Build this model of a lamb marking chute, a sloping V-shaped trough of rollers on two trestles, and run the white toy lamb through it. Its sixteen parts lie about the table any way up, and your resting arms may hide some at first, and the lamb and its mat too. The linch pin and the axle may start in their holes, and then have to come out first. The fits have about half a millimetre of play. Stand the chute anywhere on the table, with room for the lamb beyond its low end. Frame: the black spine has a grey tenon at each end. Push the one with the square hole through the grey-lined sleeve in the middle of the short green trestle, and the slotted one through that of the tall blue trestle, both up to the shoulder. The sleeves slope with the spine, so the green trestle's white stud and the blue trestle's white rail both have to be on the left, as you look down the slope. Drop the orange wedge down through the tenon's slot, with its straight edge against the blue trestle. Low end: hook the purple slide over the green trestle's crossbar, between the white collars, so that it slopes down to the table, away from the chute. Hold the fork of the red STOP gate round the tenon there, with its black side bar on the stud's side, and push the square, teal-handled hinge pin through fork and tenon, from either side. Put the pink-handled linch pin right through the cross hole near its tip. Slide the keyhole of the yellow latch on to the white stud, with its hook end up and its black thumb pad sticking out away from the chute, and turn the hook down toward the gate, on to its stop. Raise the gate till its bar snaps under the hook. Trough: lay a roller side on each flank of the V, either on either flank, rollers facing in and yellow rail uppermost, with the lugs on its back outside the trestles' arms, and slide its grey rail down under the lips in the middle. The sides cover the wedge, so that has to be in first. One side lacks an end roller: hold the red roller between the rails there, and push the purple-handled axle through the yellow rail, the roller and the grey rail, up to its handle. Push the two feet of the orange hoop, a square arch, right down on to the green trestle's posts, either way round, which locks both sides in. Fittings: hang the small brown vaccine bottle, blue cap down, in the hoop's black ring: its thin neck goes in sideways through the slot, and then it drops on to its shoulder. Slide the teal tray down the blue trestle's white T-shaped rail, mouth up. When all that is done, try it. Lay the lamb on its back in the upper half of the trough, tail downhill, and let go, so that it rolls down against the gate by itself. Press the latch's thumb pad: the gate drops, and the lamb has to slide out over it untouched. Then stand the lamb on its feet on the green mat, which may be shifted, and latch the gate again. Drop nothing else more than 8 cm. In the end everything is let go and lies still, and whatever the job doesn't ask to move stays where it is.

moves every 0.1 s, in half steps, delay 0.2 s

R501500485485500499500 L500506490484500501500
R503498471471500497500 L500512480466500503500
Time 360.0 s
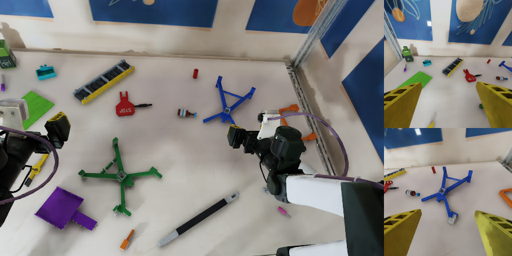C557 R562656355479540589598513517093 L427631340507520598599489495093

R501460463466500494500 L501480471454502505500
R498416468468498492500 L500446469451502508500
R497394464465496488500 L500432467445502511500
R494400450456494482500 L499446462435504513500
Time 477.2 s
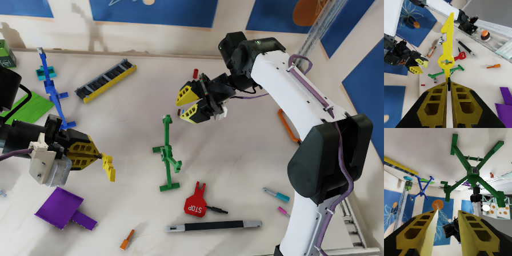C557 R509626343423561480532510406033 L471612304586551506469561427003

R508474468550478474500
R510466468557478477500
R512474469557478477500
R511484471557478477500
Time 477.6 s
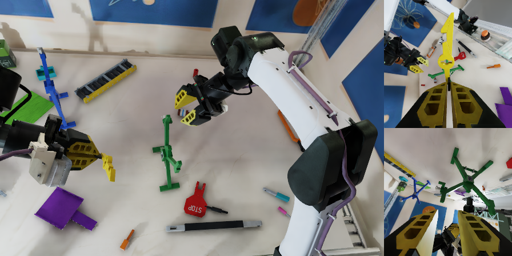C557 R508624337436575487546525415033 L471612304586551506469561427003

R508490478559480476500
R507490482561480476500
R508488486563480478500
R508484490563482480500
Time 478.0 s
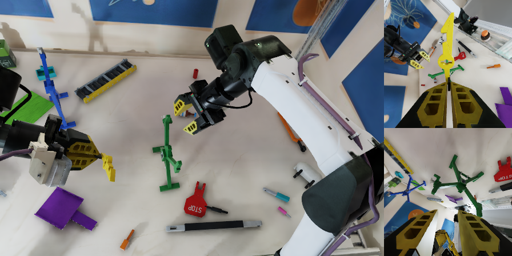C557 R509624331446584495558533426033 L471612304586551506469561427003

R509484492563482480500
R509482494563482480500
R507480497565482479500
R507480497565484479500
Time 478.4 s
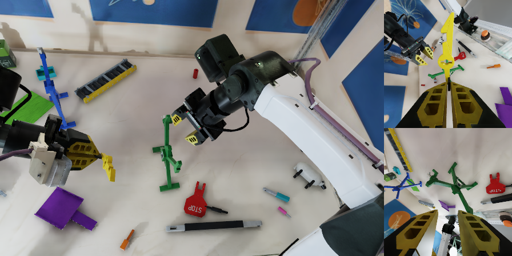C557 R509624325455589510570541442033 L471612304586551506469561427003

R508478498565484479500
R508476498566484481500
R508474500566484481500
R508472500566486481500
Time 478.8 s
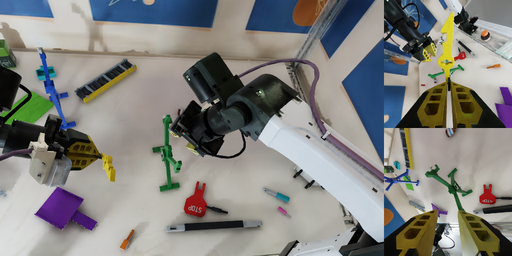C557 R510624320464590526581544461033 L471612304586551506469561427003

R506468501566486483500
R504468501566486483500
R506468501564488486500
R504466501565488487500
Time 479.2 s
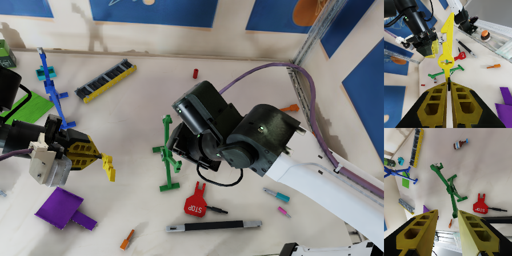C557 R511624315471585543590540482033 L471612304586551506469561427003

R504466499567490487500
R502466498567490489500
R501470496566492491500
R501472496566492495500
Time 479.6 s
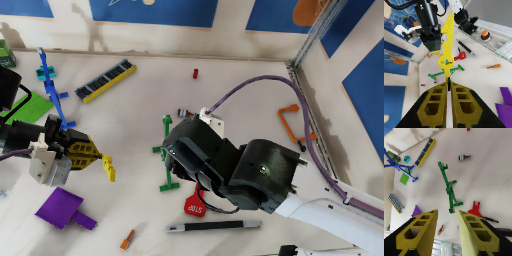C557 R510625310473576559595532502033 L471612304586551506469561427003

R500490492561494498500
R502506487553494500500
R501506494537498503500
R502498500524500508500
